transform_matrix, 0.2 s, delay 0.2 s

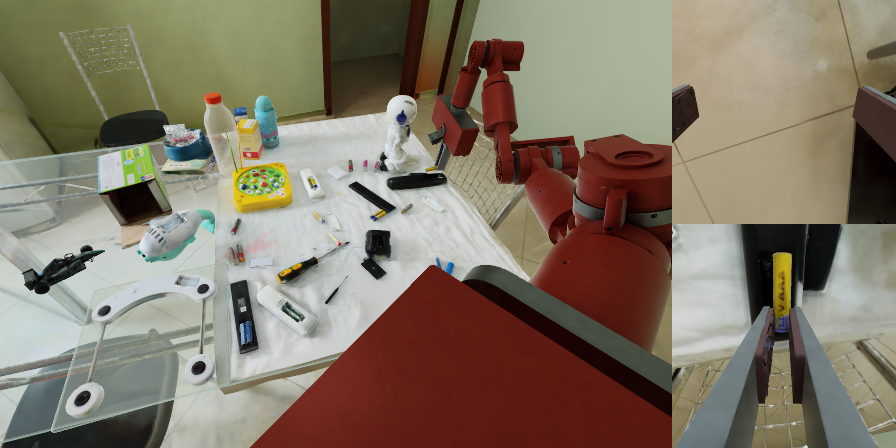R 431 -791 61, 8 -6 -99, 80 -59 10, 8. L 196 435 -409, 25 0 -97, 0 -100 0, 94. Base. Head -46 45. Camera 95 -42 585, 51 -50 -70, -71 -71 -1
right matrix: 0.597 0.798 0.083 0.431 0.802 -0.595 -0.059 -0.791 0.002 0.102 -0.995 0.061; gripper: 0.008
left matrix: 0.969 -0.003 0.245 0.196 -0.003 -1.000 0.000 0.435 0.245 -0.001 -0.969 -0.409; gripper: 0.094
base: 0.000 0.000 0.000
head: -0.801 0.779

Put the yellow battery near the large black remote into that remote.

right matrix: 0.590 0.802 0.088 0.431 0.807 -0.587 -0.065 -0.795 -0.001 0.109 -0.994 0.056; gripper: 0.000
left matrix: 0.969 -0.004 0.246 0.196 -0.004 -1.000 0.000 0.435 0.246 -0.001 -0.969 -0.409
head: -0.799 0.779
